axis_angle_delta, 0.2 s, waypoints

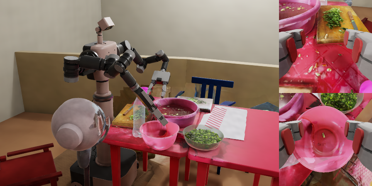R 596 -393 173, 45 38 -81, 65 -76 0, 106. L 396 163 99, 2 -86 -52, -100 -2 0, 105. Camera 957 -1736 844, -32 88 -34, 94 35 0

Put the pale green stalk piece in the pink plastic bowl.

right position: 0.0 -0.2 -0.2; gripper: 10.6
left position: 0.4 0.7 0.2; rotation: 0.82 0.09 0.56 1.0; gripper: 10.6
